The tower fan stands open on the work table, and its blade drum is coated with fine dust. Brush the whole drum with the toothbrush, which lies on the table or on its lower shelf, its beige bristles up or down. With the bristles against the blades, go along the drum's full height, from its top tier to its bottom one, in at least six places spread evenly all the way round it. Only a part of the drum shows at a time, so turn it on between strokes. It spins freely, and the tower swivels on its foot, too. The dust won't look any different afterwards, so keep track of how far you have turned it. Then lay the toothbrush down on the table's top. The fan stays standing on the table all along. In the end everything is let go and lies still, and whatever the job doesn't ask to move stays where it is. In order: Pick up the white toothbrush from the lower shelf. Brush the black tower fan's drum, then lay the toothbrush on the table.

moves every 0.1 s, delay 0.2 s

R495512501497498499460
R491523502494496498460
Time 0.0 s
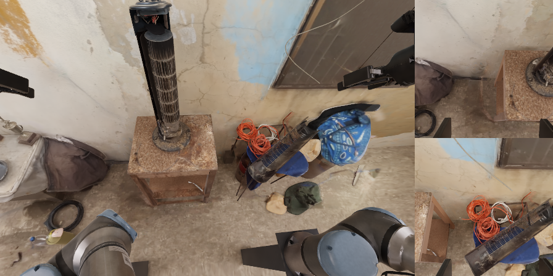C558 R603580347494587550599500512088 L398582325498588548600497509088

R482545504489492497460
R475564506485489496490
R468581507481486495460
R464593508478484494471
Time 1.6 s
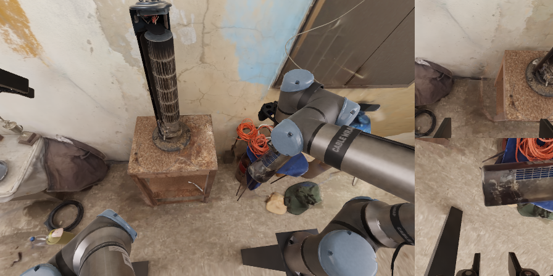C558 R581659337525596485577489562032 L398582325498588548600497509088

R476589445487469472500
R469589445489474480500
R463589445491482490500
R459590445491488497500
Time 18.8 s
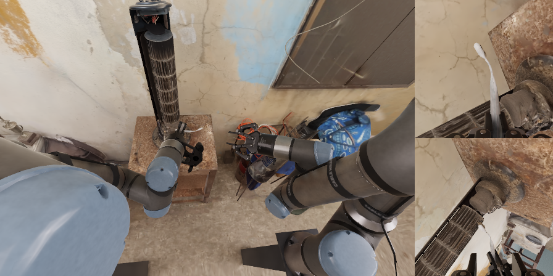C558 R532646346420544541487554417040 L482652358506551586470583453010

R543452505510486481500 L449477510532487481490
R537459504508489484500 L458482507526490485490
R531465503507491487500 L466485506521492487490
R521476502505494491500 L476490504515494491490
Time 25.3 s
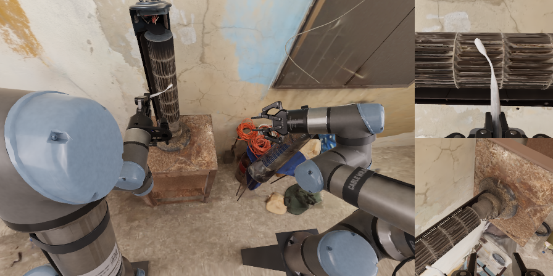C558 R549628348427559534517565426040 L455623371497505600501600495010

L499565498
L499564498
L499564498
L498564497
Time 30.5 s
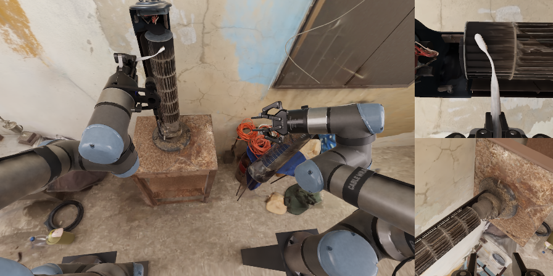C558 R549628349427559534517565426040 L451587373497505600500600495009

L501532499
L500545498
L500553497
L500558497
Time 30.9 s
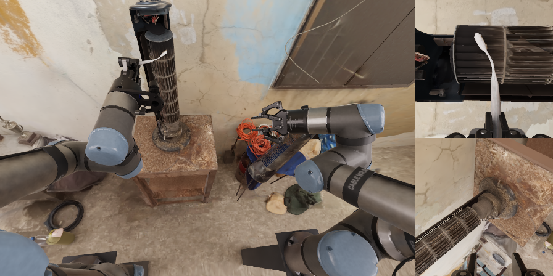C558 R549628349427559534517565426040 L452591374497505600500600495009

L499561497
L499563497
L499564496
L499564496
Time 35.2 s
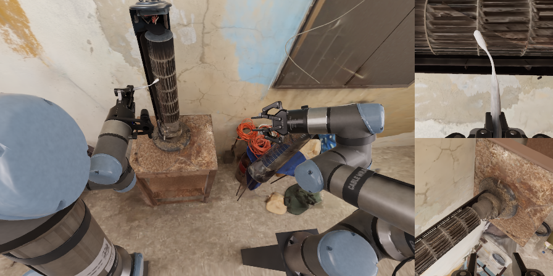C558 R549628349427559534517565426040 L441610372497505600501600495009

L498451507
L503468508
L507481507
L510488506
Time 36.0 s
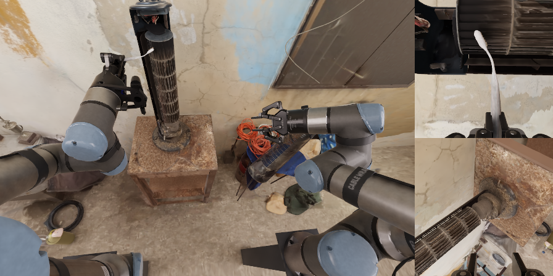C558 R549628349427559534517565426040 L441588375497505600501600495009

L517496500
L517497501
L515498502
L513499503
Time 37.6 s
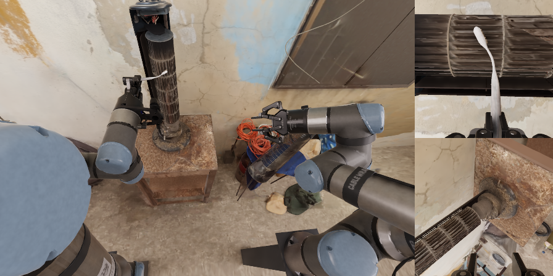C558 R549628348427559534517565426040 L449608376497505600501600495009

L499564497
L499564497
L500564497
L500564497
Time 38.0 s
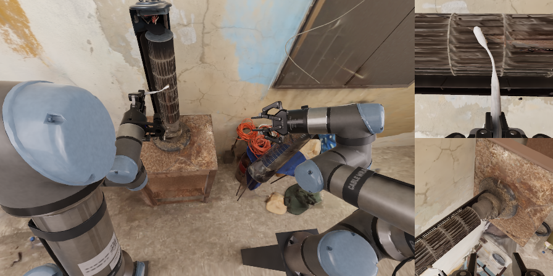C558 R549628348427559534517565426040 L449624375497505600501600495009

L500563497
L499563497
L499563497
L499564497
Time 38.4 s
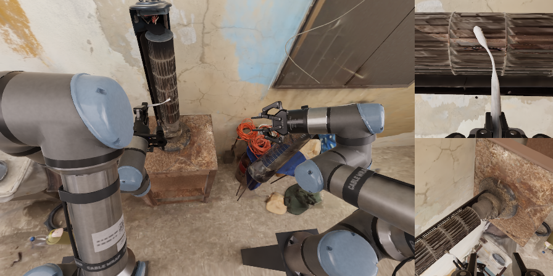C558 R549628348427559534517565426040 L449639374497505600501600495009

L499564497
L500564497
L500560497
L500556498
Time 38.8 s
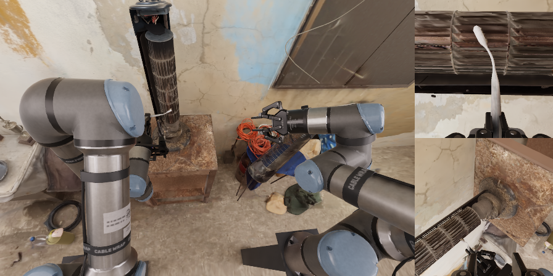C558 R549628348427559534517565426040 L449654374497505600501600495009

L499545498
L499536499
L499524499
L500515499
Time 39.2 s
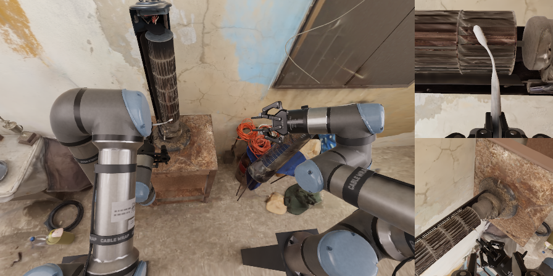C558 R549628348427559534517565426040 L449668373497505600501600495009

L500508500
L500504500
hold
hold
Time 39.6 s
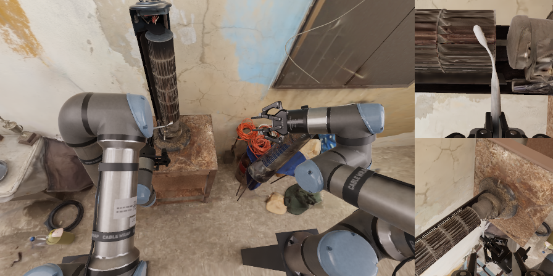C558 R549628348427559534517565426040 L448672373497505600501600495009

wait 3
L499497496
L498495493
L495480491
L491466490
L488439493
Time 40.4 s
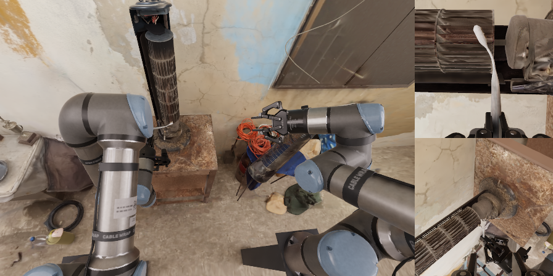C558 R549628348427559534517565426040 L448673373497505600501600495009

L485417496
L484399500
L483387503
L483380505
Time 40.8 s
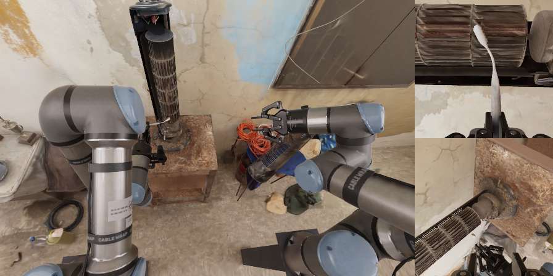C558 R549628348427559534517565426040 L446660371497505600501600495009

L482377506
L483376507
L483375508
L485381509
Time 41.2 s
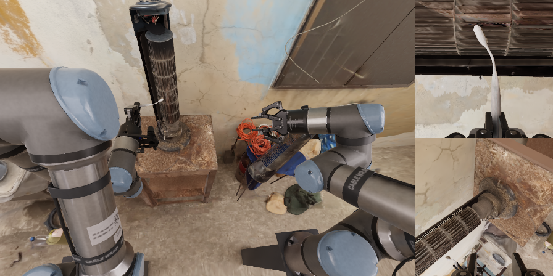C558 R549628348427559534517565426040 L441632373497505600501600495009

L487387509
L491408509
L494427508
L500450507
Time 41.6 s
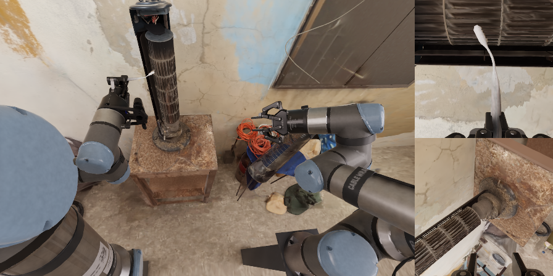C558 R549628348427559534517565426040 L438604376497505600501600495009

L504468507
L508481506
L511488505
L513491502
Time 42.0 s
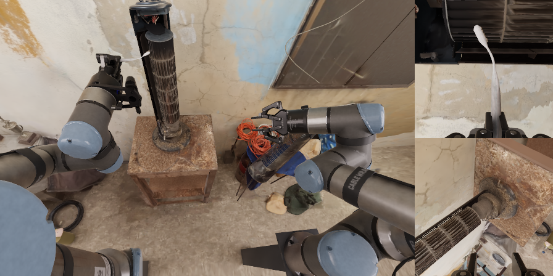C558 R549628348427559534517565426040 L437590378497505600501600495009

L514493499
L515494498
L516495497
L516495498
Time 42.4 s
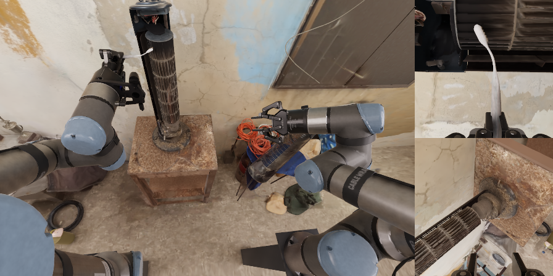C558 R549628348427559534517565426040 L440588379497505600501600495009

L517495498
L516496500
L514497500
L510504500
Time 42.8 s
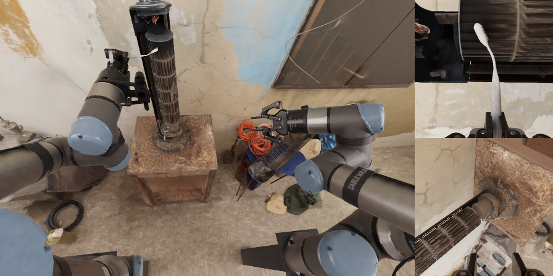C558 R549628348427559534517565426040 L444587378497505600501600495009

L506510500
L503522499
L502533499
L501545498
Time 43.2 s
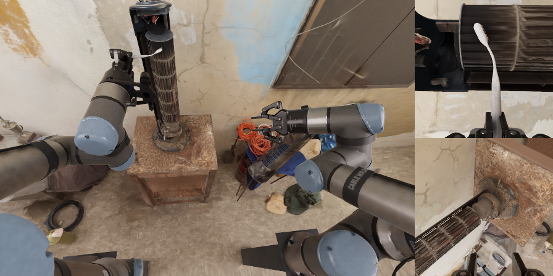C558 R549628348427559534517565426040 L446588379497505600500600495009

L501553498
L500559497
L500562497
L500563497
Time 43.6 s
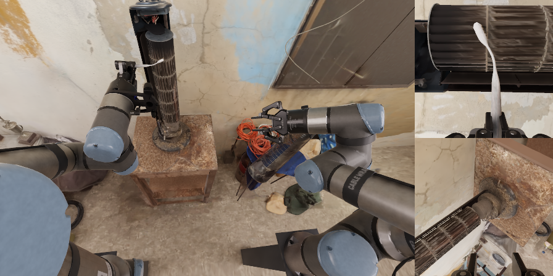C558 R549628348427559534517565426040 L446597378497505600500600495009

L500563497
L500564497
L499564496
L499564496
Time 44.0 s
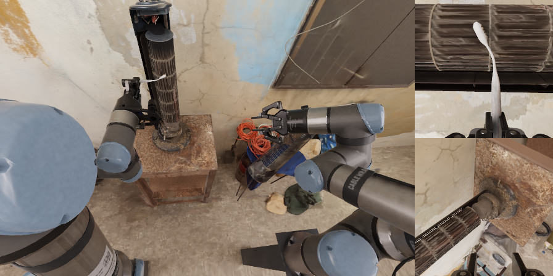C558 R549628348427559534517565426040 L447612378497505600500600495009

L499564496
L500564497
L500564497
L500564497
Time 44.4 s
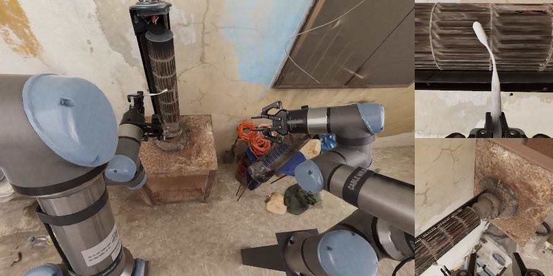C558 R549628348427559534517565426040 L446628377497505600501600495009

L500564497
L500564497
L500564497
L499563497
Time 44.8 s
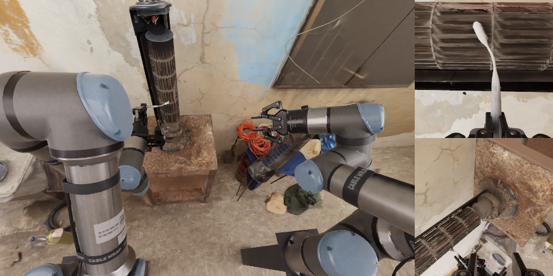C558 R549628349427559534517565426040 L446643377497505600501600495009

L499563497
L499560498
L499556498
L500546498
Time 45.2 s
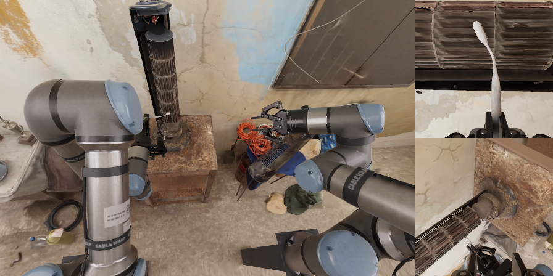C558 R549628349427559534517565426040 L446658376497505600501600495009

L500536499
L500524499
L500514499
L500508500
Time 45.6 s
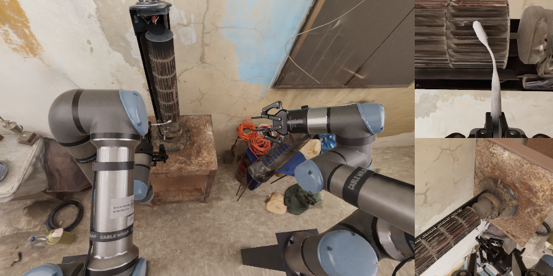C558 R549628349427559534517565426040 L446670376497505600501600495009

L500504500
hold
hold
hold
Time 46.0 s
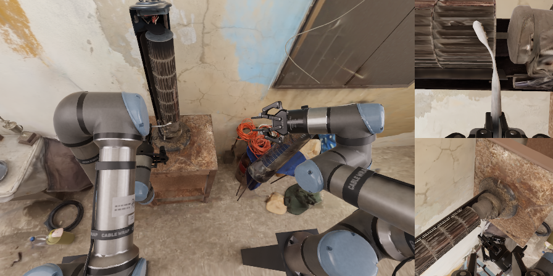C558 R549628349427559534517565426040 L446673376497505600501600495009

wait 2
L499498496
L497496493
L494481491
L490466491
L487438495
L485417499
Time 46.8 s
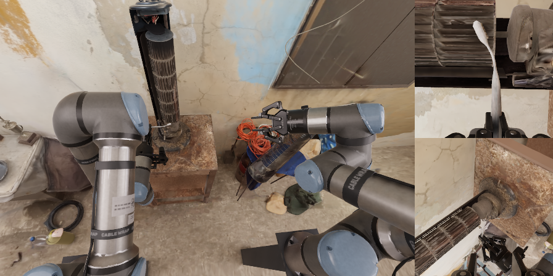C558 R549628349427559534517565426040 L446672375497505600501600495009

L483398503
L483387505
L483380506
L483377507
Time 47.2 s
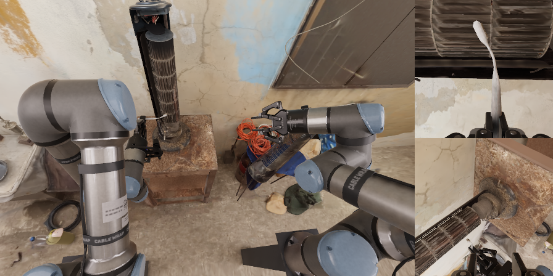C558 R549628349427559534517565426040 L442654375497505600501600495009

L484376509
L484375510
L486381511
L488387511
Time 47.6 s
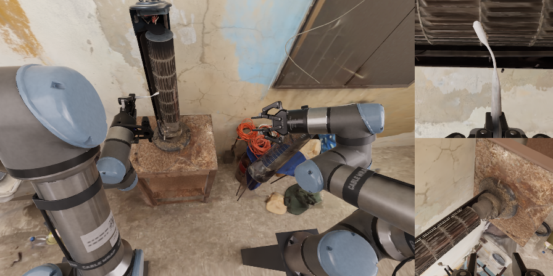C558 R549628349427559534517565426040 L438625377497505600501600495009

L492408510
L495427509
L501450508
L505468507
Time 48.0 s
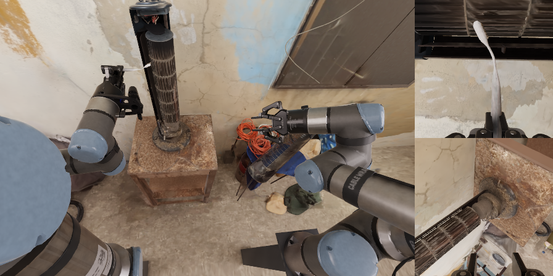C558 R549628349427559534517565426040 L435599380497505600501600495009

L509480505
L511487503
L513491500
L514492497
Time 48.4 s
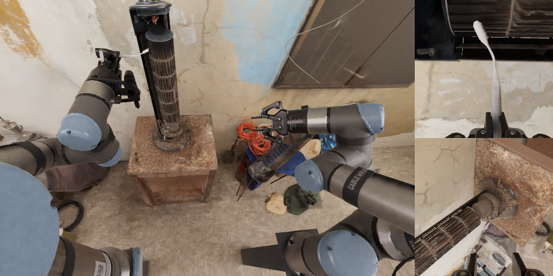C558 R549628349427559534517565426040 L435590382497505600501600495009

L515494496
L516494496
L516495496
L517495497
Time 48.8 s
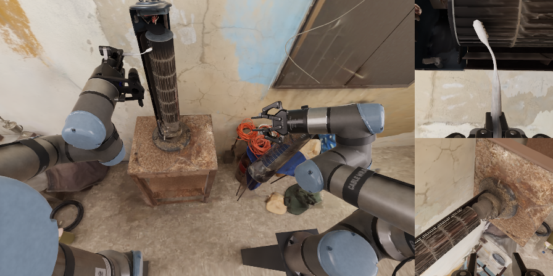C558 R549628349427559534517565426040 L439588382497505600501600495009

L515496498
L514497499
L510503499
L507509499
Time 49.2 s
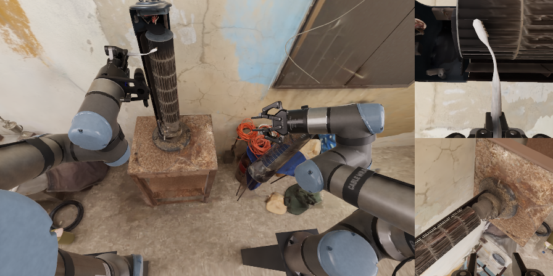C558 R549628349427559534517565426040 L442587382497505600501600495009

L504522498
L502533498
L501545497
L500553497
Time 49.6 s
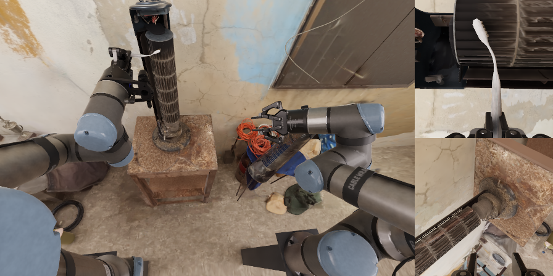C558 R549628349427559534517565426040 L444589381497505600501600495009

L500558497
L500561497
L500563497
L500564497
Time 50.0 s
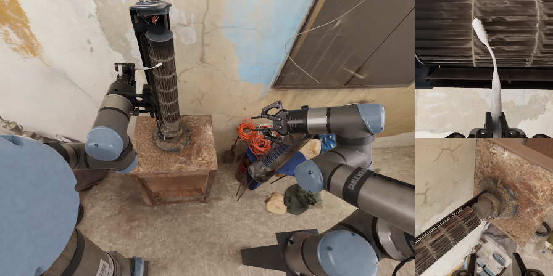C558 R549628349427559534517565426040 L444601381497505600501600495009

L500564497
L500564497
L500564497
L500564497
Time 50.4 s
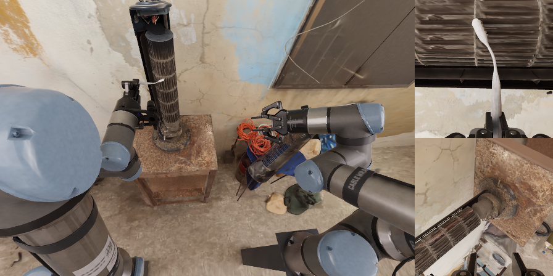C558 R549628349427559534517565426040 L444616381497505600501600495009

L500564497
L500564497
L499563497
L499563497
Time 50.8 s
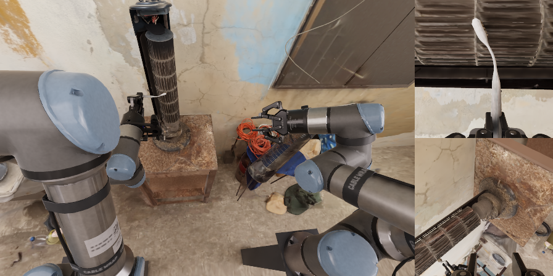C558 R549628349427559534517565426040 L444632380497505600501600495009

L499563497
L500564498
L500564498
L500564498
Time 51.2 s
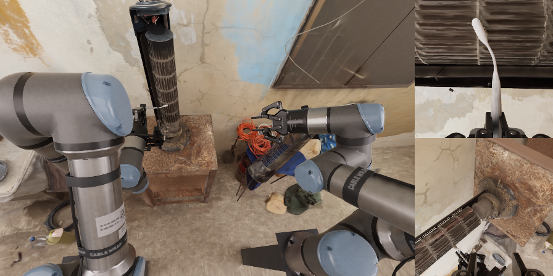C558 R549628349427559534517565426040 L444647380497505600501600495009

L500560498
L500556498
L500546498
L500536499
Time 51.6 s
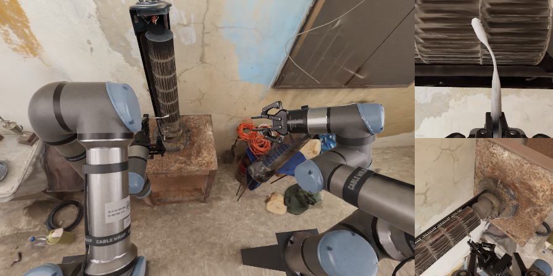C558 R549628349427559534517565426040 L444662379497505600501600495009

L500524499
L500514499
L500508500
L500504500
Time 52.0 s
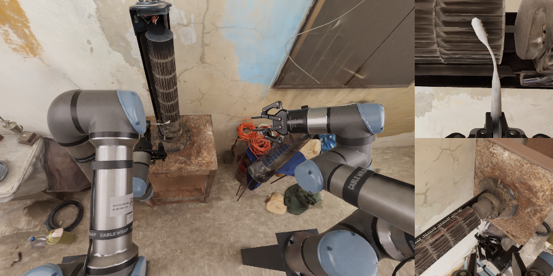C558 R549628349427559534517565426040 L444672379497505600501600495009

hold
hold
hold
hold
